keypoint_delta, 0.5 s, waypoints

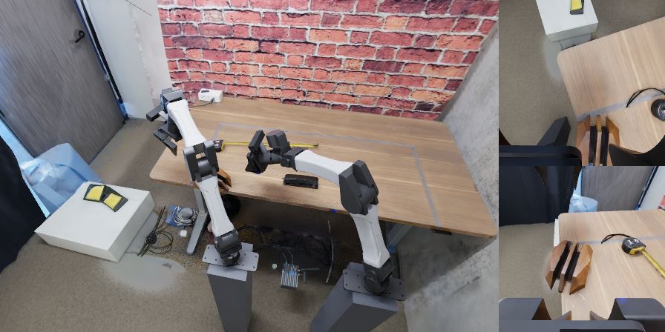R -2 811 751, -81 48 34, 36 -4 93, 24. L -278 744 800, -30 94 17, 52 1 86, 73. Camera 946, 0 73 68, 100 0 0

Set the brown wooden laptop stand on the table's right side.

R444546503502484538516485531 L500500500503500503498500496
